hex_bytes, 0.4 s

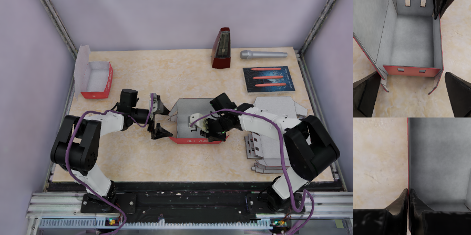R 100 917 409, -54 84 2, 1 -1 100, 2. L -60 875 461, 96 29 3, 4 -2 -100, 90. Camera 969, -3 87 49, 100 4 0

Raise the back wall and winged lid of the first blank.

800800800800800800FFF7FE7F37F58077FD807000
